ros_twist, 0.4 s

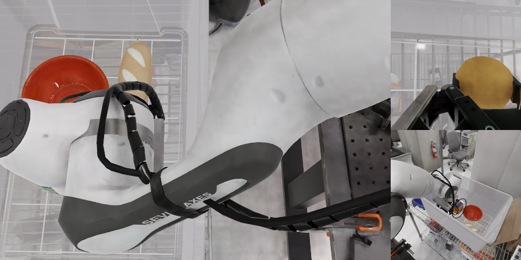R 645 118 25, -37 13 -92, -4 99 15, 58. Camera 563 209 796, 0 -29 -96, -100 -2 0

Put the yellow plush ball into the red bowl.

twist: {linear: {x: 0.022, y: -0.051, z: 0.120}, angular: {x: 0.00, y: -0.01, z: 0.00}}
gripper: {position: 0.018}
